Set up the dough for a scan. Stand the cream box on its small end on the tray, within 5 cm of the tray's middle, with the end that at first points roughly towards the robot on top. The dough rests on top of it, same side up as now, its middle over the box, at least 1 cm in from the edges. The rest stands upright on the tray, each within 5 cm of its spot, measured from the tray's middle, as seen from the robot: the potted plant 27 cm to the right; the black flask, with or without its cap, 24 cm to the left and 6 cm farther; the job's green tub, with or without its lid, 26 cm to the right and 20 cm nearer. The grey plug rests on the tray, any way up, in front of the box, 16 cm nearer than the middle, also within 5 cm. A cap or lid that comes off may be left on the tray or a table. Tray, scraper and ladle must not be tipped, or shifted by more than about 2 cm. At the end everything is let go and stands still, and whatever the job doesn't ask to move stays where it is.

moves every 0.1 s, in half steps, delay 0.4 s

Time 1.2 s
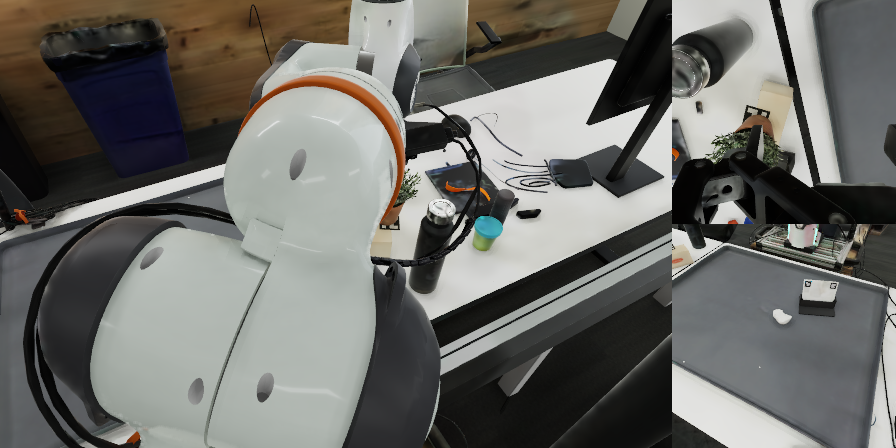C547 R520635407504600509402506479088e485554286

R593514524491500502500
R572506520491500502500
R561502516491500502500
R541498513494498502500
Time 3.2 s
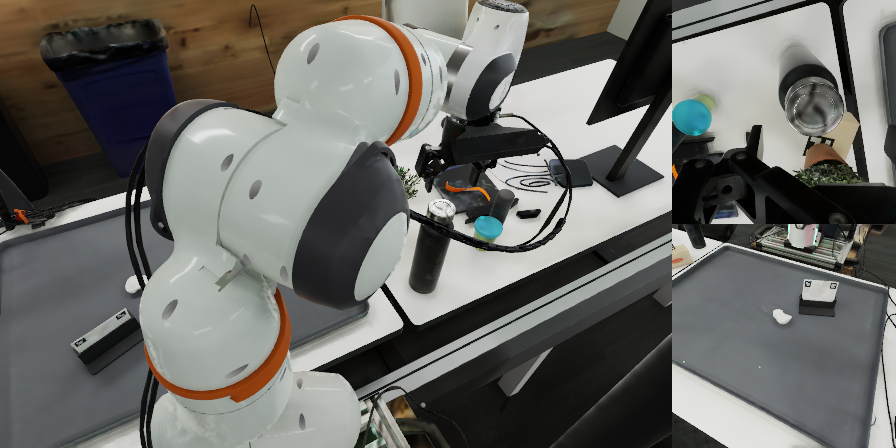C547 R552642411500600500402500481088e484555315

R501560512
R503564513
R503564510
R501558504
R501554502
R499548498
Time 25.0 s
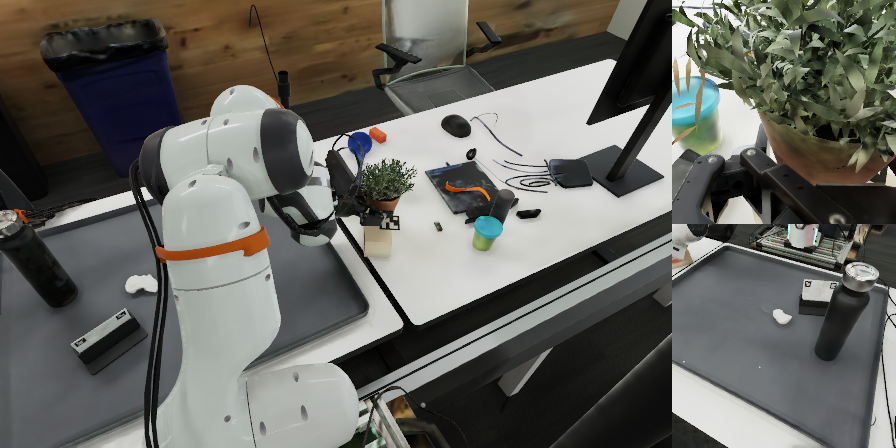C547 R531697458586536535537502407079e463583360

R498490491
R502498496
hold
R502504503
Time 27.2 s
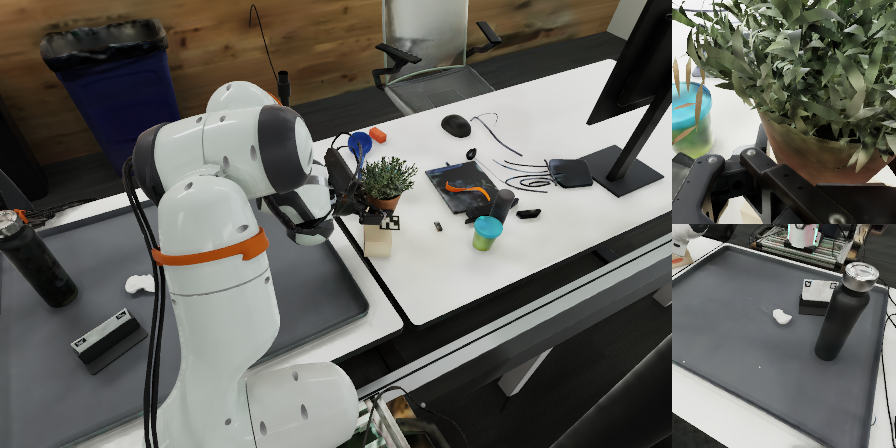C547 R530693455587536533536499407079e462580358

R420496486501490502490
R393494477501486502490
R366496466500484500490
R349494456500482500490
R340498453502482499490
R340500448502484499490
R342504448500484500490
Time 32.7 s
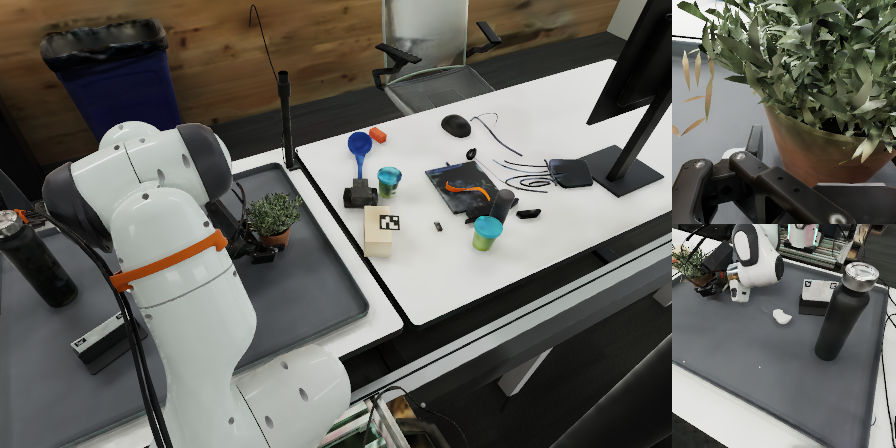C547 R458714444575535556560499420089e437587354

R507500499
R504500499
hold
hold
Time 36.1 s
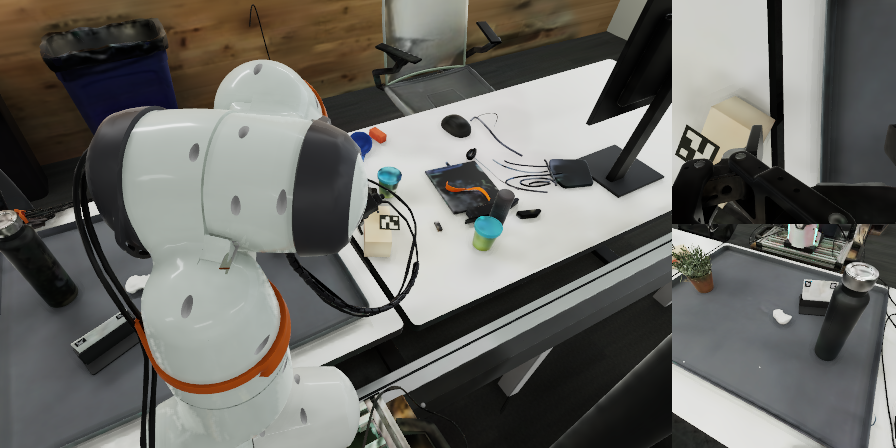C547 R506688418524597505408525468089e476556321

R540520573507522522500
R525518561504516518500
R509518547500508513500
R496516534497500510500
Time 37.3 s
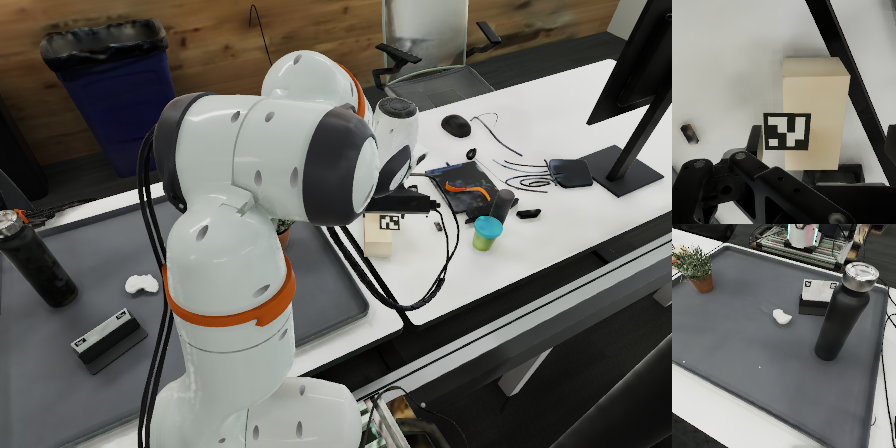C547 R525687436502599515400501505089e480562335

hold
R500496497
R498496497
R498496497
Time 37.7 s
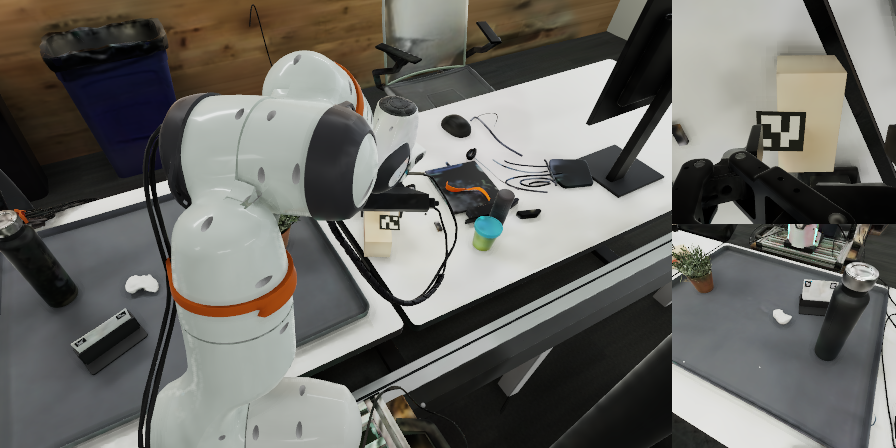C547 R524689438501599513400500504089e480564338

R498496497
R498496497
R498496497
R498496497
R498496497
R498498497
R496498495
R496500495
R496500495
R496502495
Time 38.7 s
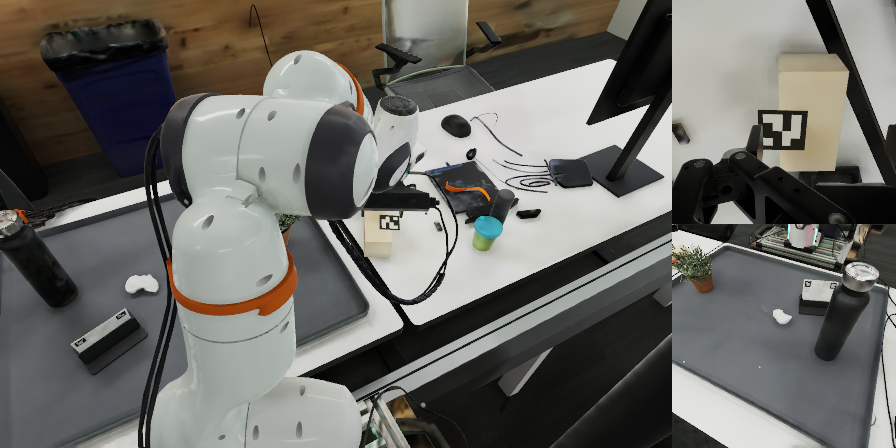C547 R524689438501599514400500504089e480564338

R498502494
R498500497
hold
hold
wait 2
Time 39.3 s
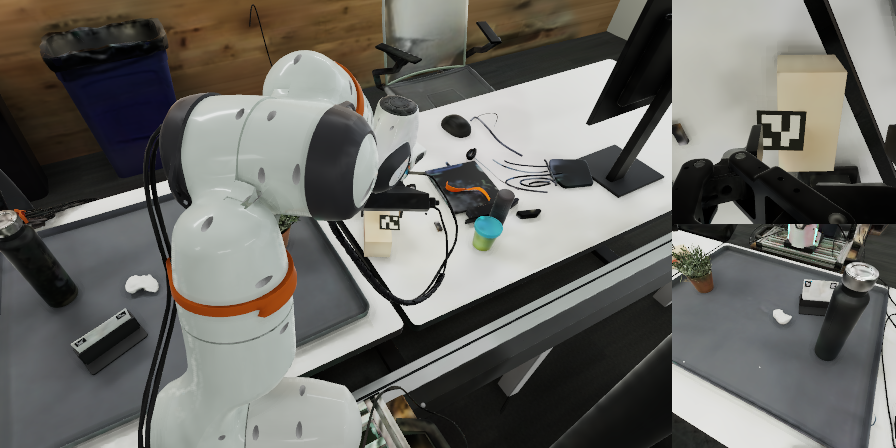C547 R524689437501599514400500504089e480563338

R504520505
R505538509
R507560515500498500500
R510578523
R517586528
R521588530
R522580531
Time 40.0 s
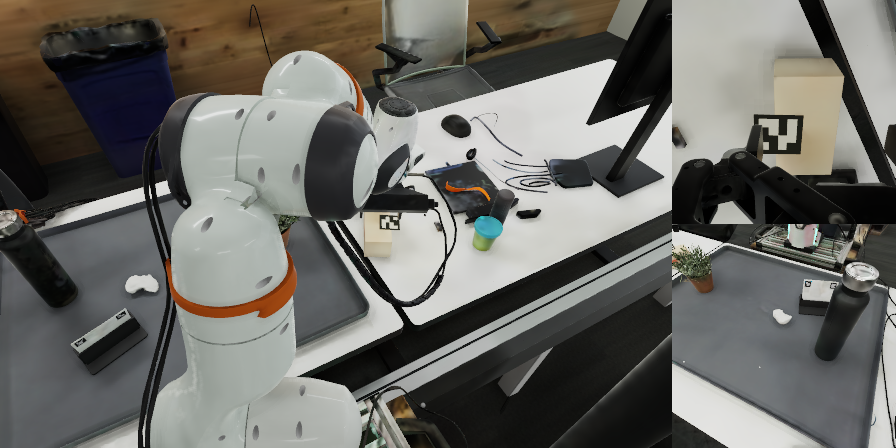C547 R523690437500599513400499504089e480564338

R520572532
R518564532
R516560530
R515556529
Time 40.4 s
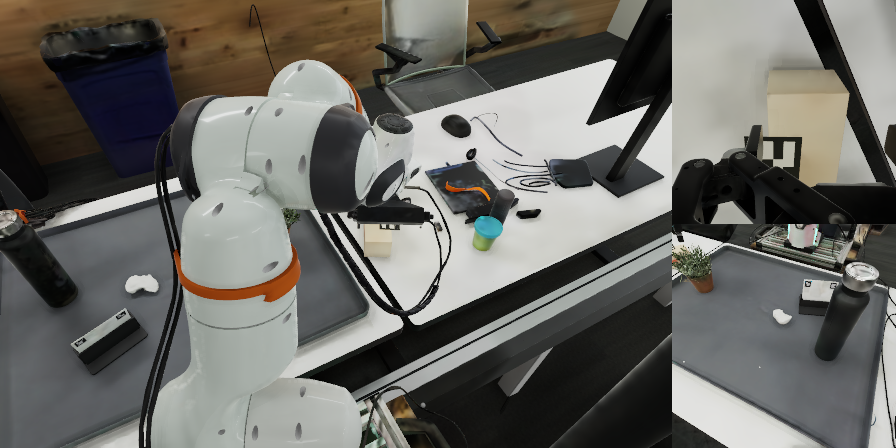C547 R522700437499599512400499504089e480567344

R515552526
R517548525
R517546525
R517542525
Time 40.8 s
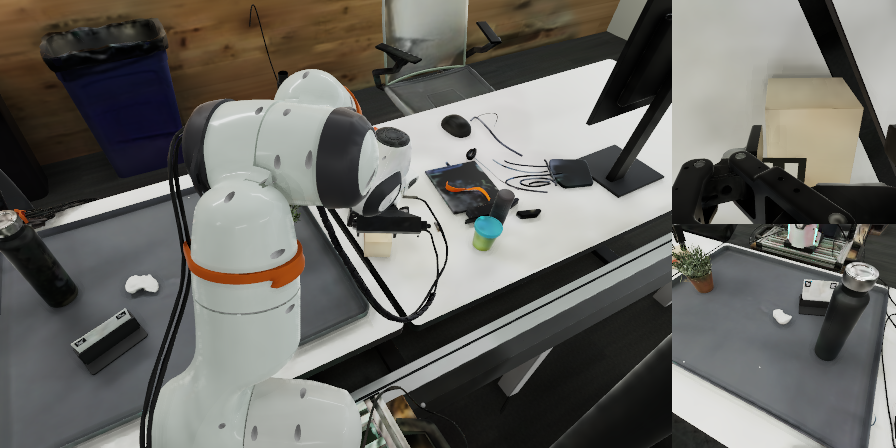C547 R522709438499599512400499504089e481572349

R517542525
R516532523
R516526523
R516520523
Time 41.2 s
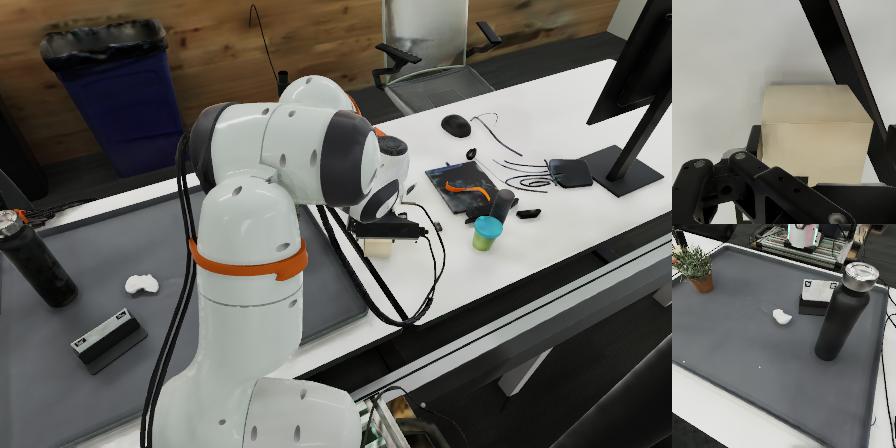C547 R522713438500599512400499503089e482574352

R516516523
R517514522
R516516520
R514516517
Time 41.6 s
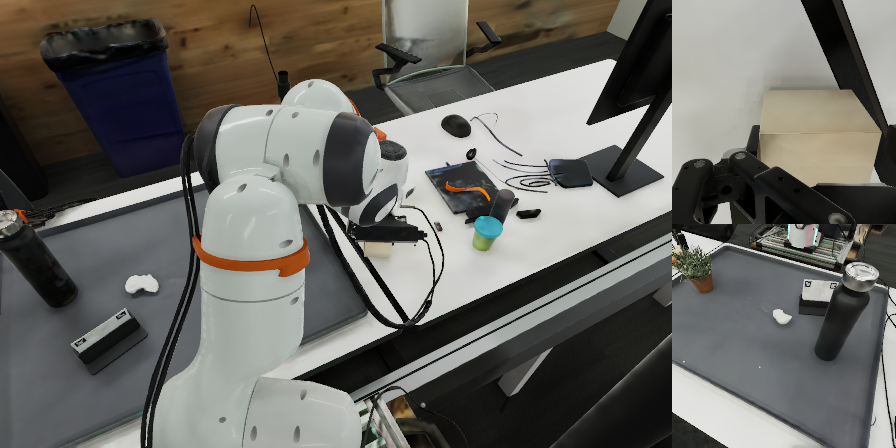C547 R522716438500599512400499503089e482575354

R510512513
R506508508
R501502504
hold
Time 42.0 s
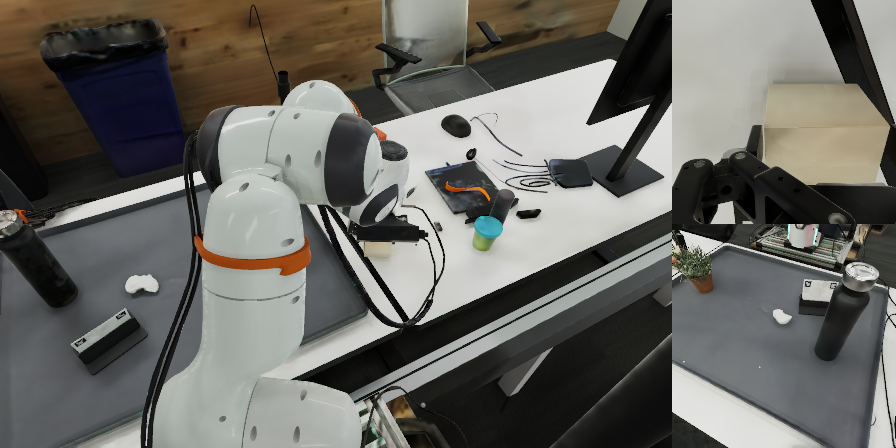C547 R523717440500599513400500503089e483577355

R499494498
R498494497
R499496496
R499496496
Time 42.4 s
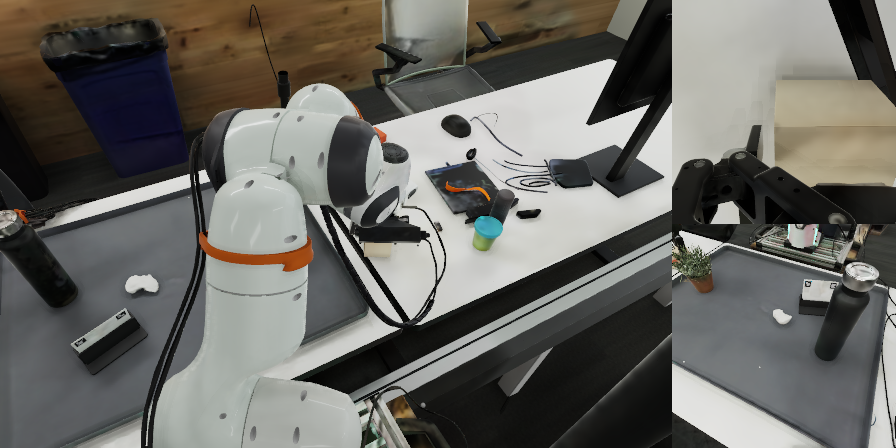C547 R524719442500599514400500503089e483578356

R499496496
R499496496
R498496497
R498496497
R498496497
R498496497
R498496494
R498498494
R498500494
R498500494
R499500496
hold
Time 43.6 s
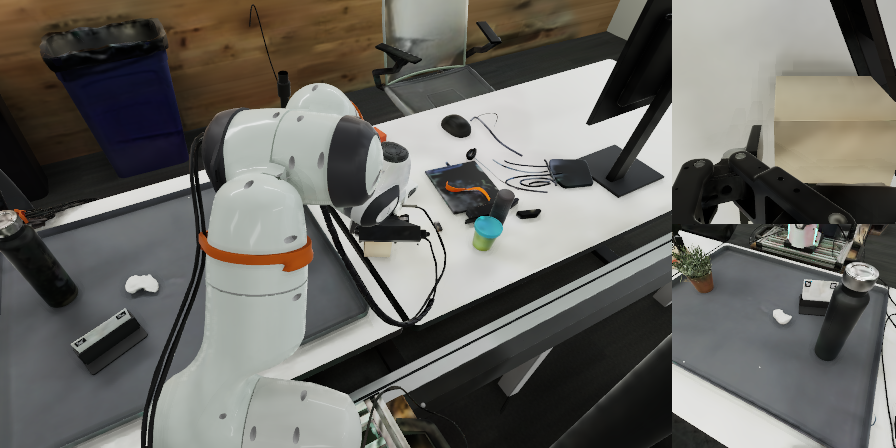C547 R524718442500599514400500503089e483578356

R499500498500500500460
R499500498500500500460
R500498500500500500460
R500498500500500500460
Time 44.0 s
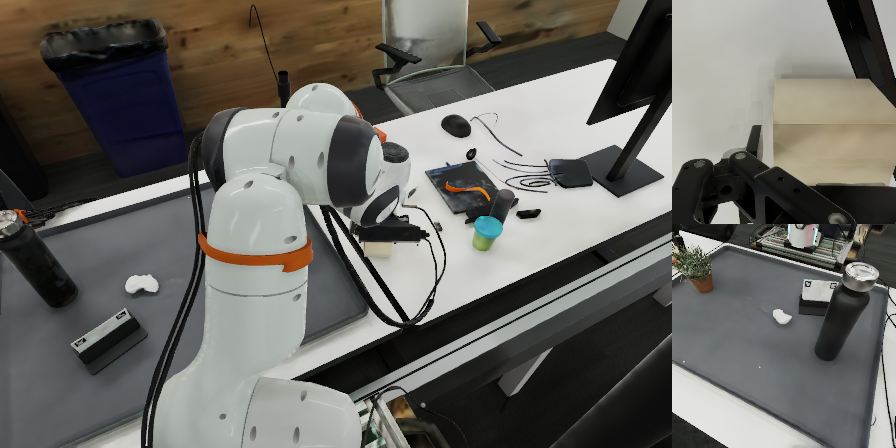C547 R524718441500599514400500503089e483578356

R499482498500500500460
R499466496500500500460
R499438493500500500460
R500414490
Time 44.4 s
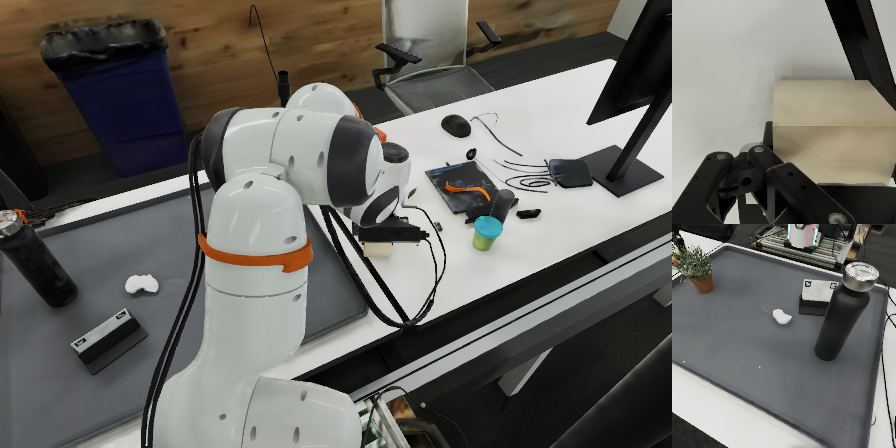C547 R524718441500599514400500503071e483577355

R500412487
R499418486
R497444487
R499470488
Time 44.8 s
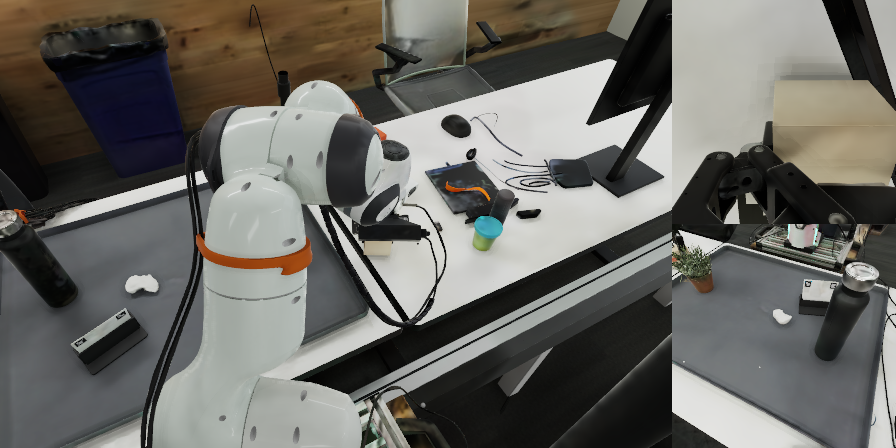C547 R524715441500599514400500503071e483576353

R499486493
R501494494
R503496498
R504494499
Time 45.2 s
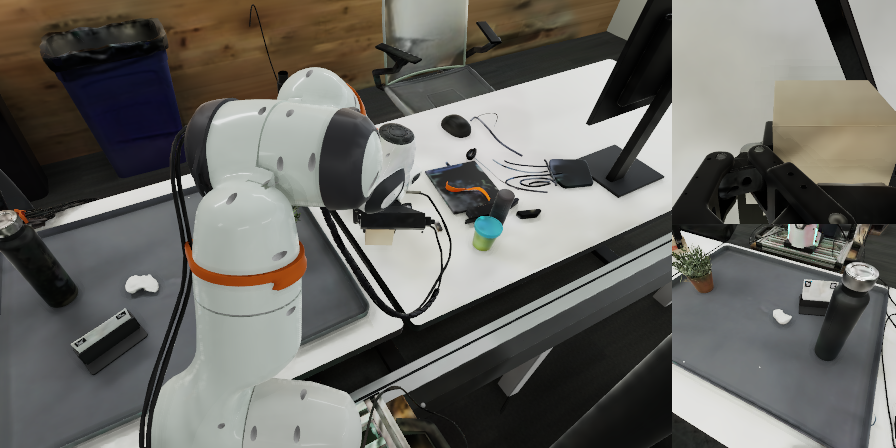C547 R524704440499599515400499502071e482570347

R503492500
R502494503
R501494504
R501496504
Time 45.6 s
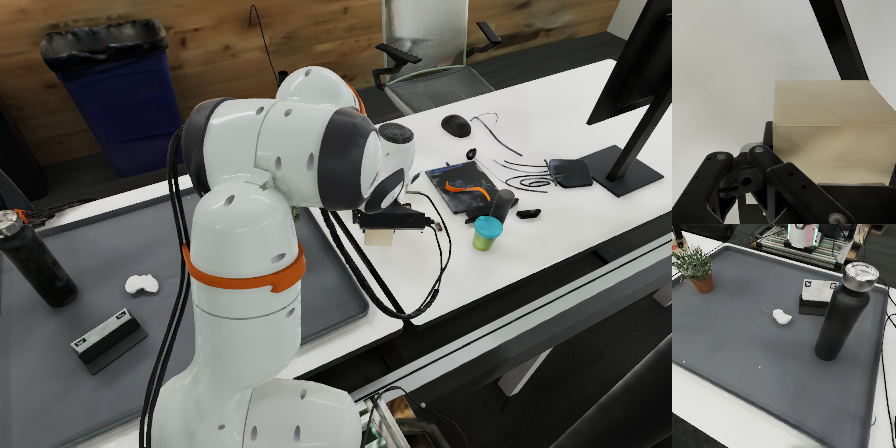C547 R524704439500599514400499502071e482569347

R501498504
R501500504
R501500504
R501502504
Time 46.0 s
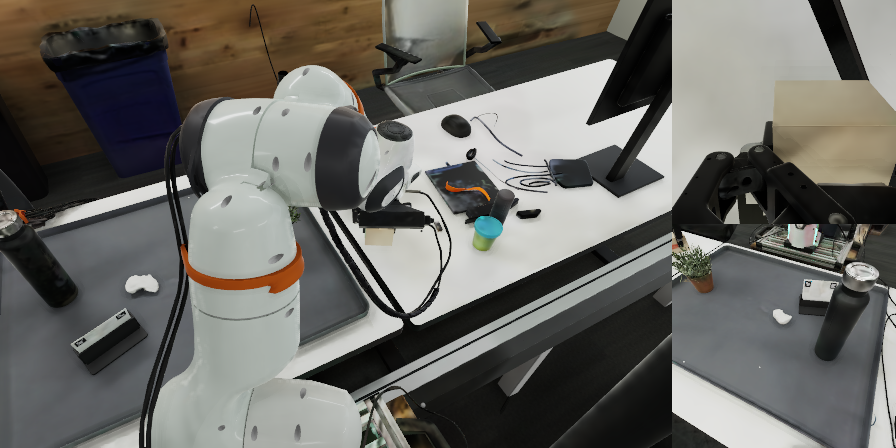C547 R524703439500599514400500503071e481569346

hold
hold
hold
hold
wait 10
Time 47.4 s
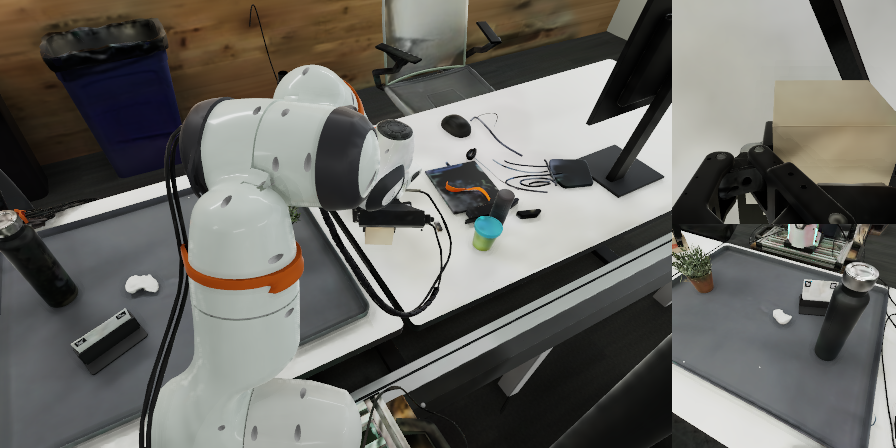C547 R524703439500599514400500503071e481569347

R488488481495508509490
R473478463488518520490
R456460441479532532490
R443442425477540541490
R432432416473546547490
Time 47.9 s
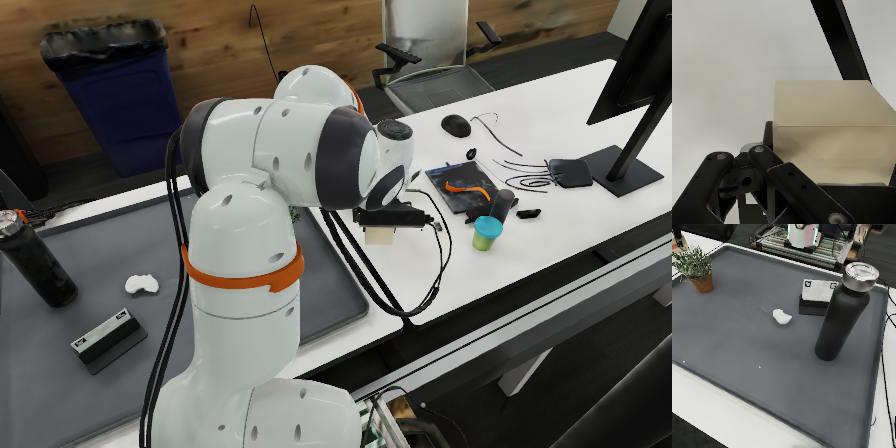C547 R523703439500599513400499503071e481569346

R425428411473548549490
R415432412473550549490
R409436414473552549490
R398444412471552551490
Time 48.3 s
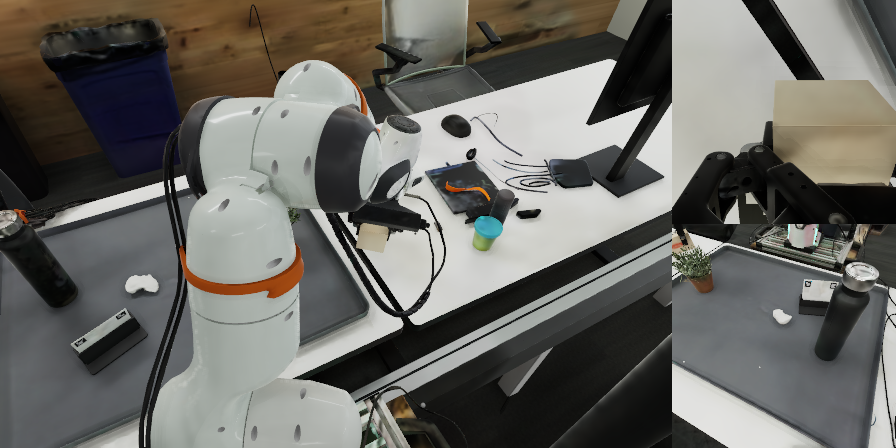C547 R518701431487599502403487518071e482568344

R391448410471552551490
R381452413471552551490
R372454415471552551490
R357458419471552551490
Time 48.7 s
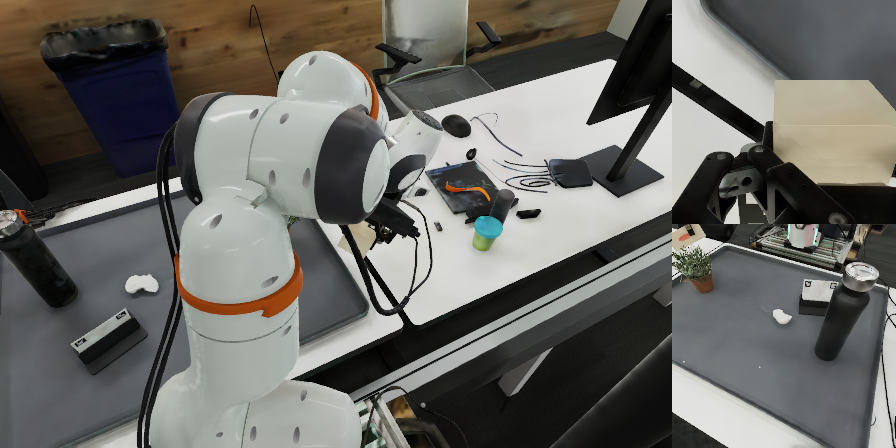C547 R507692420463593493416470545071e483564337

R347460422471552551490
R335466429471552551490
R322470436472552548490
R315476449470550546490
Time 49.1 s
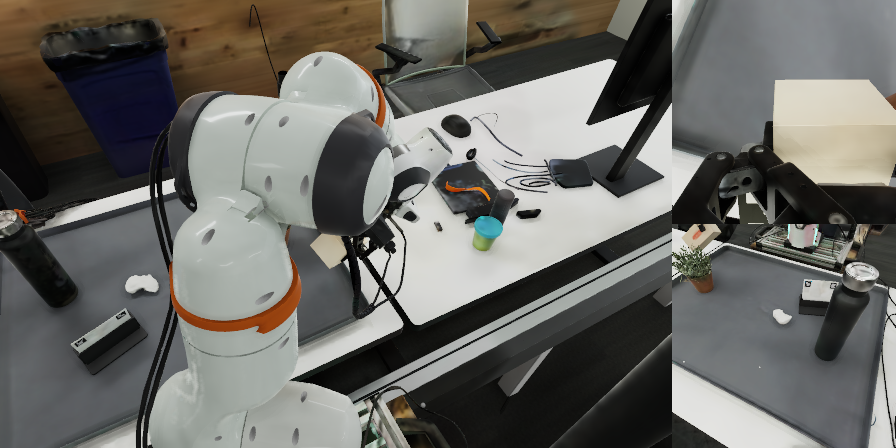C547 R488686408436577491443461572071e483561332

R311478458470548546490
R312480472469548545490
R318484485469548545490
R326488505469546542490
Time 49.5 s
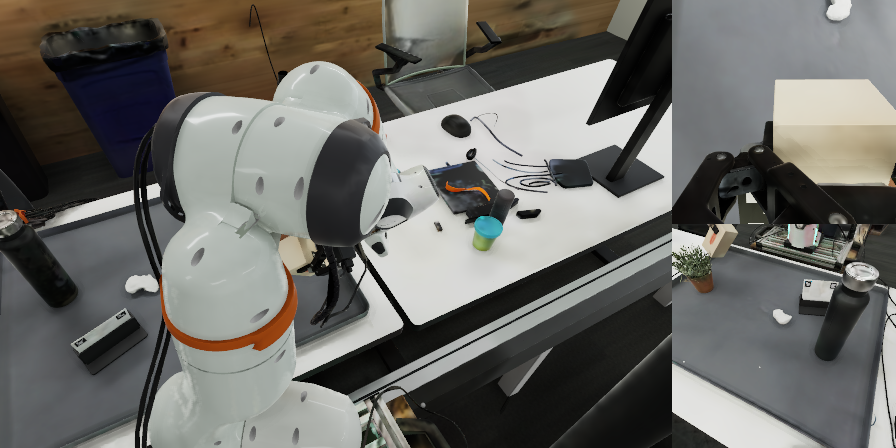C547 R465684401418557499473462588071e481559328

R332492523469544542490
R343504542470542539490
R351514556470540536490
R372528555472534532490
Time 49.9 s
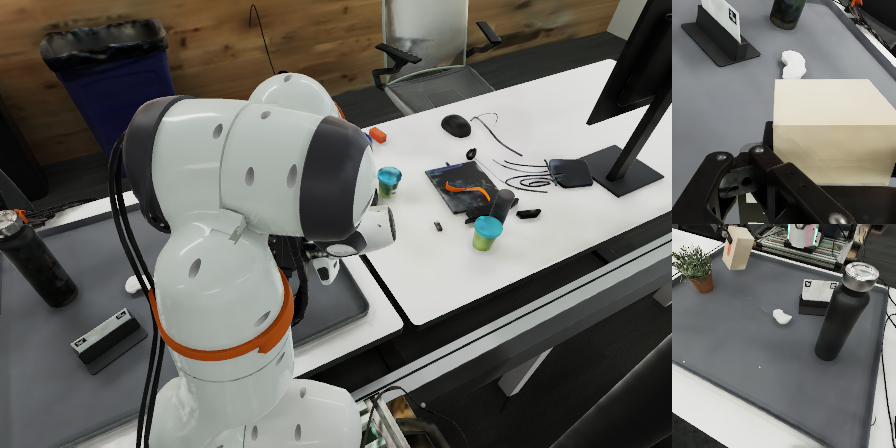C547 R437682401408537512502473596071e477558328

R392538554475528527490
R422546546480522520490
R443550540485518517490
R467552526489514511490
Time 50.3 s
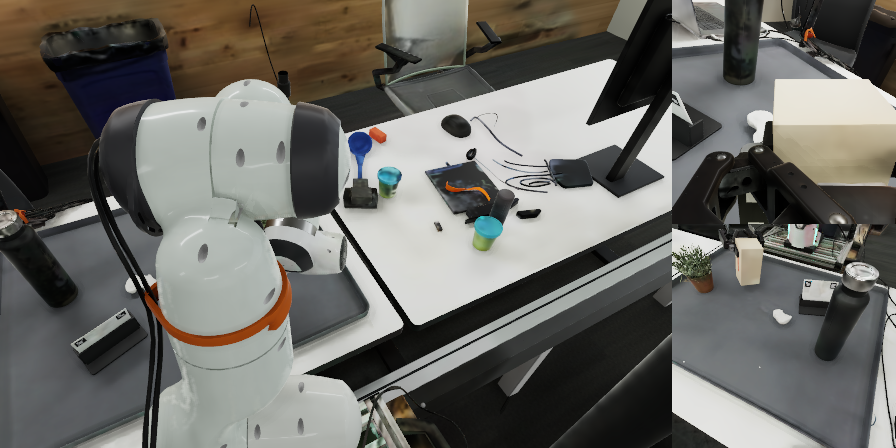C547 R415681407406523525523485596071e472560332

R482552516492510509490
R493546508497506505490
R497540502498506504490
R498532501
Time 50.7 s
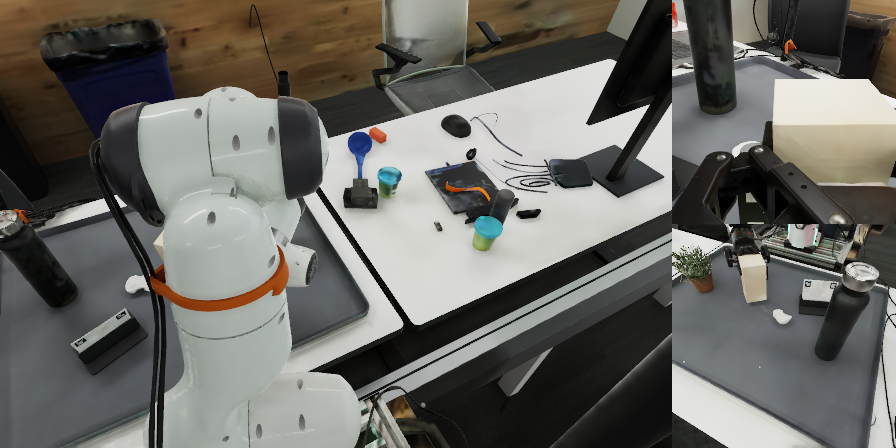C547 R402687414407515534534497594071e467566342

R500526500
R500516500
R502510499
R502506499
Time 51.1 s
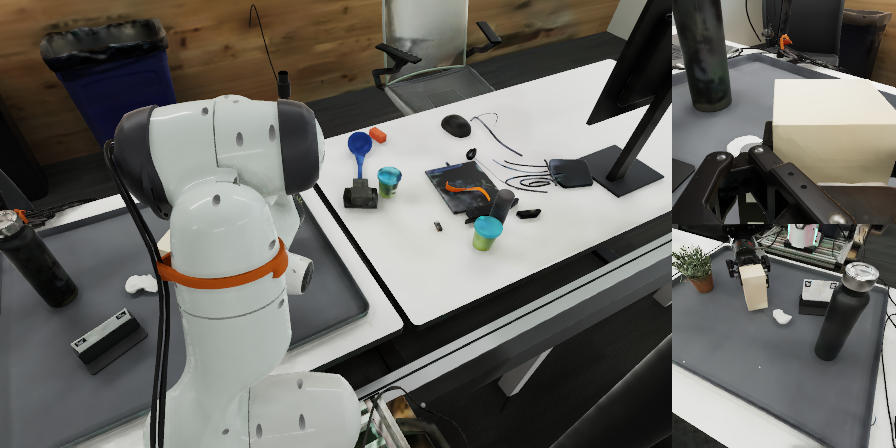C547 R401692415407514534535500594071e466570348

R503506498
R502506496
R502506496
R502506496
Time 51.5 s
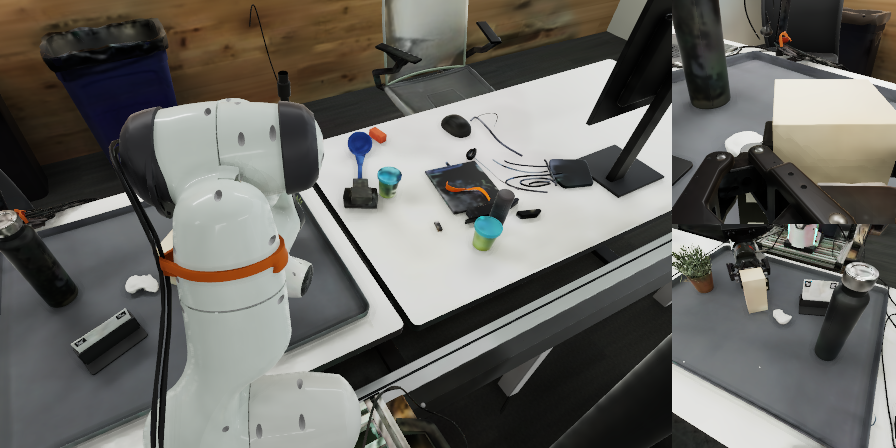C547 R400694415407514534535500594071e466572350

R502506493
R502506493
R502506493
R502506493
R502506493
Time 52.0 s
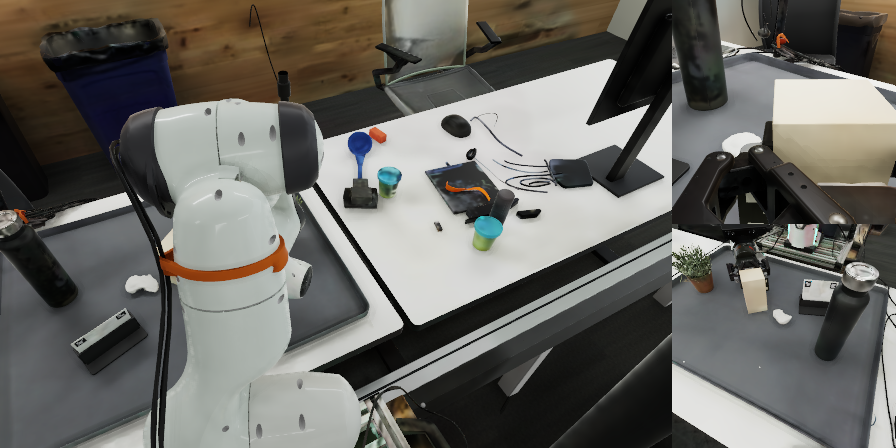C547 R400694416408513536536500593071e466572350

R502506493
R502506493
R502506493
R502506493498498497518
